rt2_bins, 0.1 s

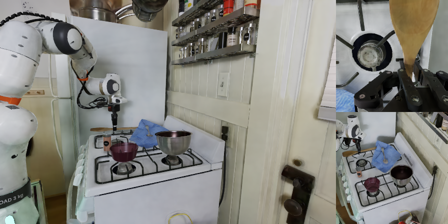R 498 382 48, 0 -1 -100, 33 94 -1, 21. Camera 76 -655 358, 63 75 -18, 77 -64 3

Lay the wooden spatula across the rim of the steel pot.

0 126 125 138 128 128 128 254
